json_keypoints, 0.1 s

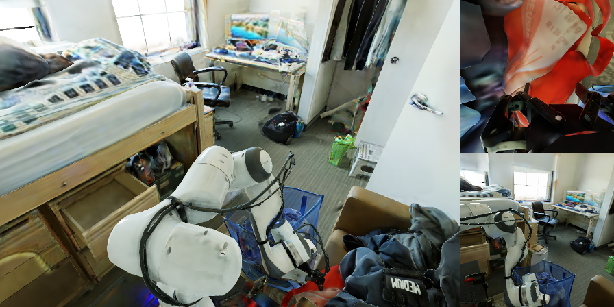R 445 -236 482, 0 -56 -83, 0 83 -56, 89. Camera -141 -230 1526, 66 47 -59, 58 -81 0
{"arm": {"points": [445.2, -169.1, 581.3, 445.0, -281.4, 512.3, 445.2, -191.1, 451.4]}}

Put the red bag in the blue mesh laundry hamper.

{"arm": {"points": [449.2, -175.5, 564.5, 448.8, -286.2, 493.2, 448.6, -194.8, 434.2]}}
